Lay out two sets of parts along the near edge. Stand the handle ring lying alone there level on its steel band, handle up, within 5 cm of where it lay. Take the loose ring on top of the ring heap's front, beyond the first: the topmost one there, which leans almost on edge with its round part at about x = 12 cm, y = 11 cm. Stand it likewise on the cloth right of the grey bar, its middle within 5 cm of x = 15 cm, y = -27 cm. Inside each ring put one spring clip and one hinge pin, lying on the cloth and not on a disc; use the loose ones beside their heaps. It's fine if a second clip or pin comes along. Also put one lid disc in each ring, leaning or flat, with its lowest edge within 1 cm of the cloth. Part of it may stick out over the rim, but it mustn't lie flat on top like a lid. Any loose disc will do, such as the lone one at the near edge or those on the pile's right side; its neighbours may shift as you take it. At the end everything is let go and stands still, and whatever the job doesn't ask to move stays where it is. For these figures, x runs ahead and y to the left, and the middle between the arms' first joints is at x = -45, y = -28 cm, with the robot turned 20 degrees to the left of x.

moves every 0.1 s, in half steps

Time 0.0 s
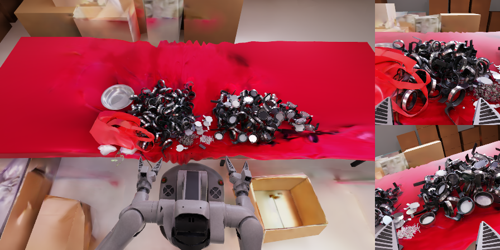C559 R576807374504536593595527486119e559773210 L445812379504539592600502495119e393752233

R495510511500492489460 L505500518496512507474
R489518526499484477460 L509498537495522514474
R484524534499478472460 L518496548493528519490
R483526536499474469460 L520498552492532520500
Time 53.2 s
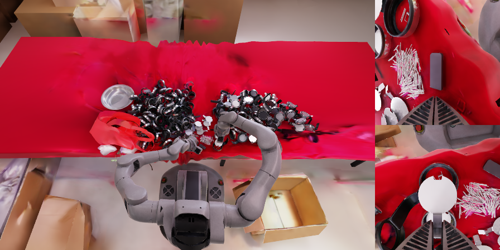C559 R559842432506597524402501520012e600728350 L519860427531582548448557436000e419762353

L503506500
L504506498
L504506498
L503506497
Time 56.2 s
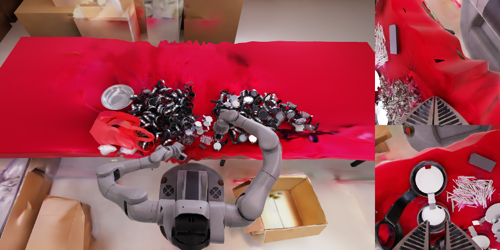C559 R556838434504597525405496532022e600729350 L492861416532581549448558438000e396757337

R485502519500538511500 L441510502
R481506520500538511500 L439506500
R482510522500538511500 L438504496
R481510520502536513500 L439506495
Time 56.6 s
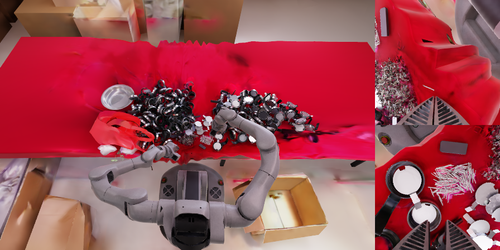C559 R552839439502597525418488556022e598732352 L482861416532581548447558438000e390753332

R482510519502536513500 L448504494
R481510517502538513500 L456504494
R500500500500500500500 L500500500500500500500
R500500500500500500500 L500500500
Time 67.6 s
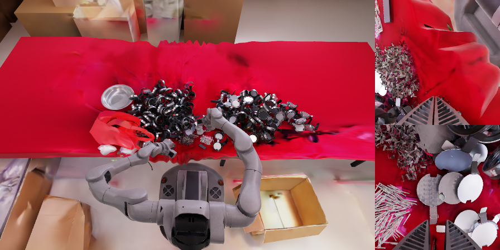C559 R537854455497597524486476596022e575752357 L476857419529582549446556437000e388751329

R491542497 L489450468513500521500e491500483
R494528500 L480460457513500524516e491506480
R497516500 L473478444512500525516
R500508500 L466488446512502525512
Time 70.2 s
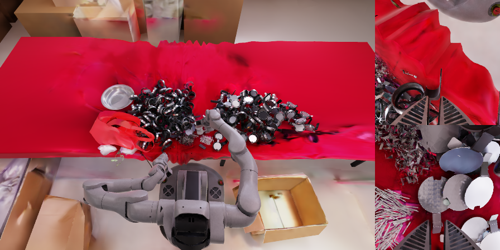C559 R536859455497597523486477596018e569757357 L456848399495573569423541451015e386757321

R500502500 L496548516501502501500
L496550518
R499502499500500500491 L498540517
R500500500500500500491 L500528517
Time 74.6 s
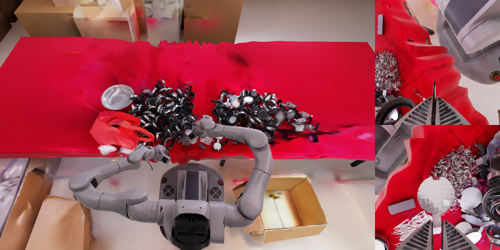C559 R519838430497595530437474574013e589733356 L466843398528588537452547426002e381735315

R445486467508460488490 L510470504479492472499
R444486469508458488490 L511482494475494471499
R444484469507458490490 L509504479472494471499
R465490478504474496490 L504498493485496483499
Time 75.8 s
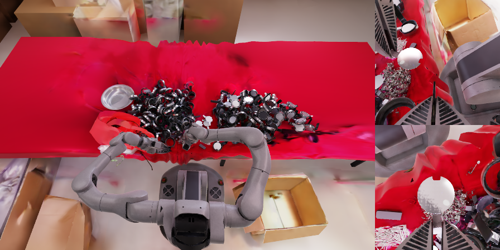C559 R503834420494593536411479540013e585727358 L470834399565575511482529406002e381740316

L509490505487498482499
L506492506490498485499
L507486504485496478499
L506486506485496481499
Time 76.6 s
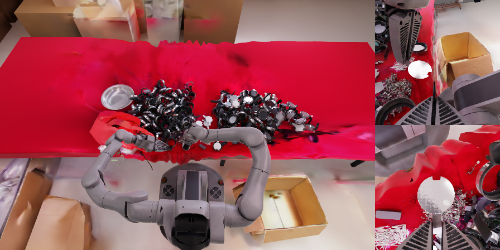C559 R503834420494593537411479539013e585728358 L472831401582557502494512401002e385750323

L504494501
L504494498
L504492498
L504492498
L504492498
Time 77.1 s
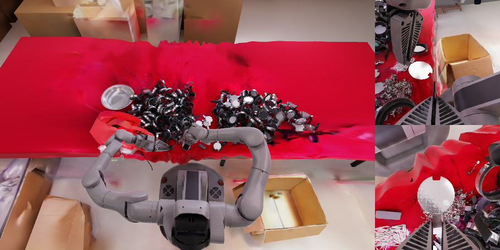C559 R503834420494593537411479539013e585728358 L472831401582556502494512401002e386750323

L503494500
L501496499
hold
hold
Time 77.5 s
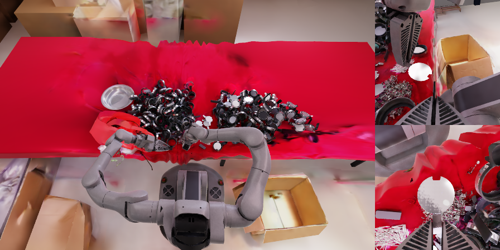C559 R503834420494593537411479539013e585728358 L472831401583556502494512401002e386751324

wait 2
L497522500500504500499
L494544500501508499499
L493560499500510497499
L494562500500512497499
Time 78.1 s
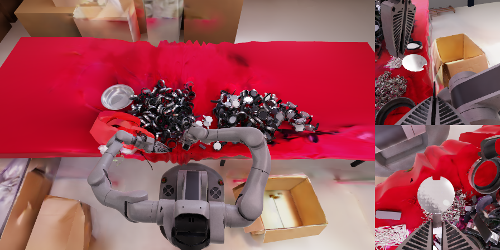C559 R503834420494593537411479539013e585728358 L470839400584555497489512401002e390756328

L499552501501508499499
L503540503
L500532500e521502528
L500526497e516494526
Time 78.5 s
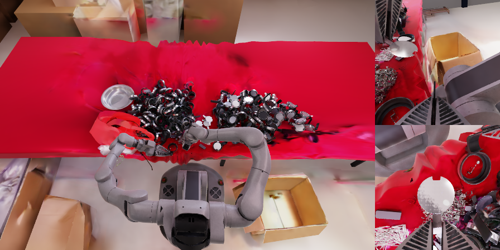C559 R503834420494593537411479539013e585728358 L471848398584554494485511402002e395761333

L496498516503500500523
L496500510501500501523
L500500503500500500516
hold
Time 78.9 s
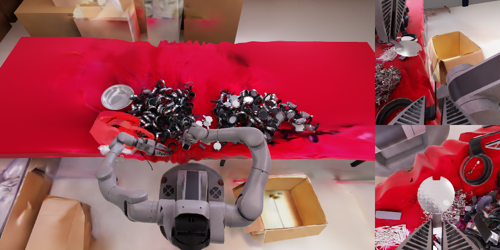C559 R503834420494593537411479539013e585728358 L470848400584554495486512402023e396760335

hold
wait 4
L483490500
L469480501
R480502506 L464472483501492501500
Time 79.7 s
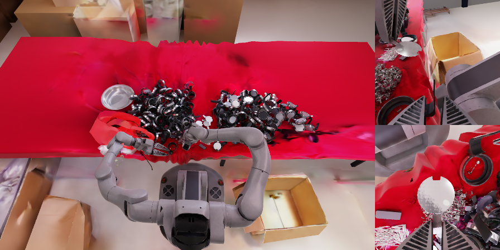C559 R503834421494593537411478539013e584728358 L467845399584554495486513402023e394758333

R462504514 L469470460501484501500
R449510515 L469480440499480501500
R444512513 L471486431497480503500
R442514511 L480496454497488503500
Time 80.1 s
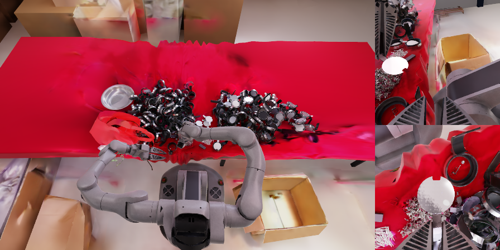C559 R493835425494593537410478539013e575731360 L463839390584554506498514401023e383748319

R442514511 L485506481
R463510504 L496504499
R468510502
R466510507
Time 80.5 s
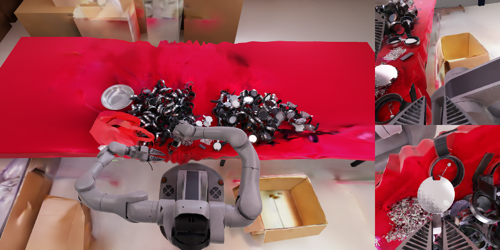C559 R485836428494593537410478539013e567734361 L462840389584554506499513401023e382746317

R465510505
R477508501
R482512499
R484514499
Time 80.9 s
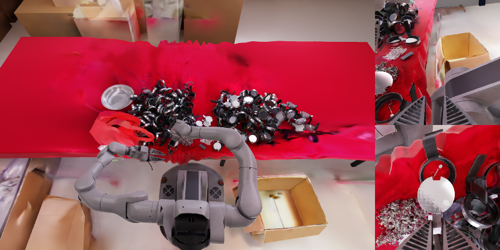C559 R481838429494593537410478539013e562737361 L462840389584554506499513401023e382746317

R484514499
R486512500
R487510499
R489508500
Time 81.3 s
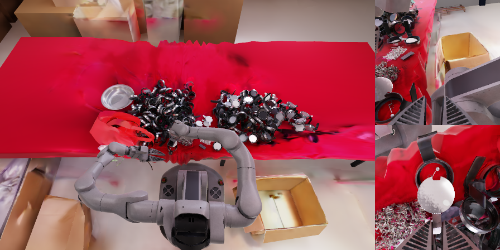C559 R479840430494593537410479539013e559739361 L462840389584554506499513401023e382746317

R489508500
R489508500
R492506500
R494504500
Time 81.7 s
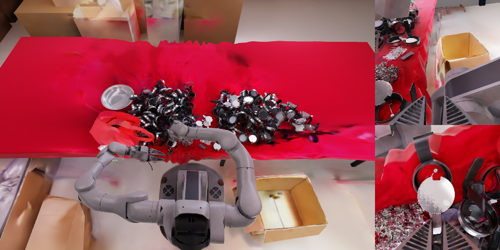C559 R478841430494593536410479539013e558740360 L462840389584554506499513401023e382746317

R496502502
R496500502
hold
hold
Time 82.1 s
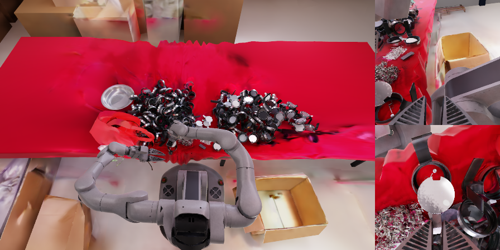C559 R478841430494593536410479539013e557740360 L462840389584554506499513401023e382746317

hold
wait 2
R500522497
R500542494
R503548494
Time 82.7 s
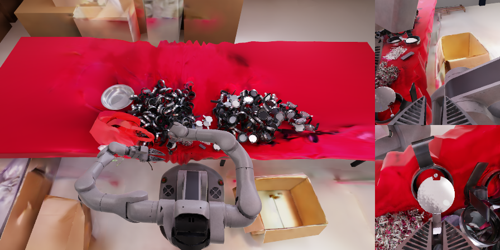C559 R477846429493593536410478539013e557743360 L462840389584554506499513401023e382746317

R503542500
R504532501
R504526501
R503514503500502500514
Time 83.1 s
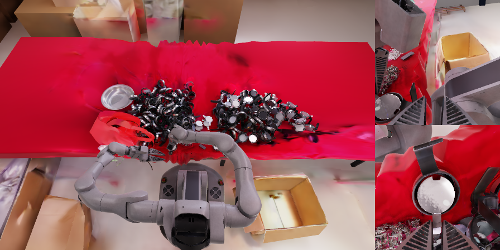C559 R477852428493593536410478539013e556746359 L462840389584554506499513401023e382746317

R504506504500502500512
R503502503500500500509
hold
hold
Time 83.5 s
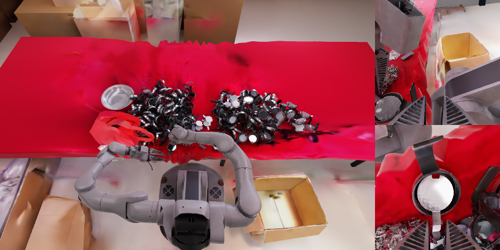C559 R477853429493593536411478539022e556746359 L462840389584554506499513401023e382746317

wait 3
R503474494
R504450487
R511420491
R520406494
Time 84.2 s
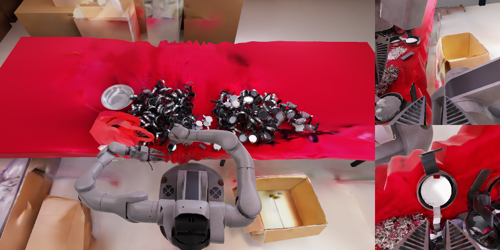C559 R478843426493593535410479538022e560740360 L462840389584554506499513401023e382746317

R538422492
R553444487
R559462484
R553470487
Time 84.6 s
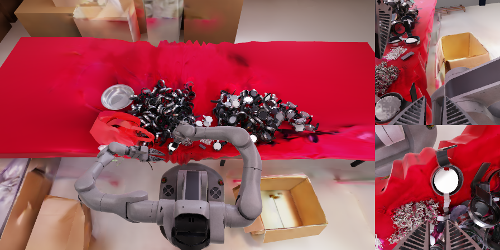C559 R487833423493593536410478538022e570731361 L462840389584554506499513401023e382746317

R544478489
R527486495
R524490495
R524490492
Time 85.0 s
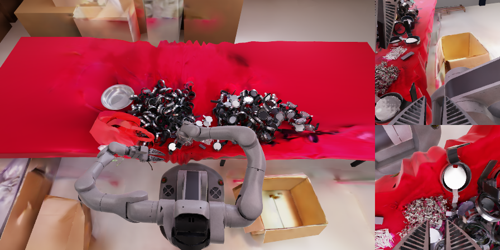C559 R492831421493593536410478538022e576728360 L462840389584554506499513401023e382746317

R522488494
R520490497
R517492497
R514492497
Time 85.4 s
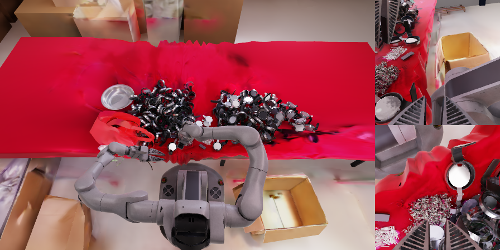C559 R495829420493593536410478538022e579727359 L462840389584554506499513401023e382746317

R514494497
R514494497
R514494497
R510494498
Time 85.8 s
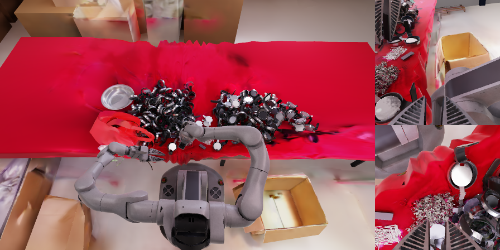C559 R497828419493593536410478538022e581726359 L462840389584554506499513401023e382746317

R507496498
R506498500
R506498500
R504498501
hold
